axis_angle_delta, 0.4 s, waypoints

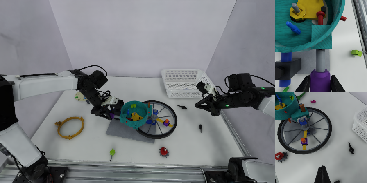R 256 -279 212, 42 62 -67, 83 -56 0, 0. L 239 141 140, -9 -49 -87, -98 18 0, 27. Camera -174 11 666, 75 0 -66, 2 -100 2

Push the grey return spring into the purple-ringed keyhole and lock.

right rotation: 0.13 -0.96 0.26 0.1
left position: -0.1 -0.4 0.0; rotation: 0.68 0.24 0.69 0.4; gripper: 0.0
